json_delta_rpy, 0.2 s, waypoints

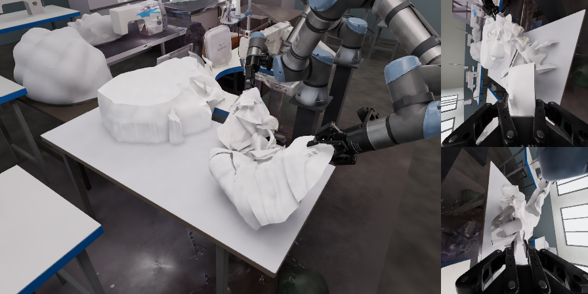R 263 456 178, -33 80 -50, -1 52 85, 25. L -196 869 270, 77 1 -63, -62 -16 -76, 54. Camera -351 1600 810, 44 -66 -61, -83 -56 1

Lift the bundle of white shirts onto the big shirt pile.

{"right": {"position": {"x": -11.5, "y": -4.6, "z": -28.4}, "rotation": {"roll": 2.5, "pitch": 0.3, "yaw": 0.1}, "grip": 0.00}, "left": {"position": {"x": -2.1, "y": -2.4, "z": -22.6}, "rotation": {"roll": 0.7, "pitch": -1.9, "yaw": 0.5}, "grip": 0.24}}
